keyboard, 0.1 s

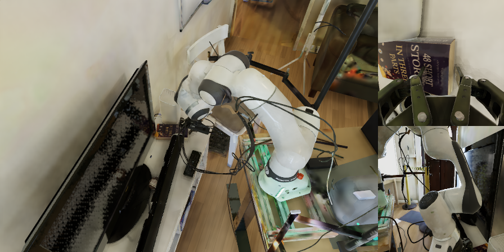R -21 1197 901, -40 92 2, 92 40 -4, 55. Camera 1223, 0 79 62, 100 0 0

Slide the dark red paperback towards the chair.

> d8 s2 x1
